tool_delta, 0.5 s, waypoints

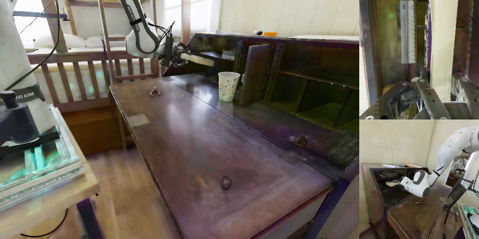R 63 146 1018, 92 21 33, -19 98 -8, 32. Camera 282, 0 47 88, 100 -1 0

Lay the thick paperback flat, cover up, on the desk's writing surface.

R502574510473500493468
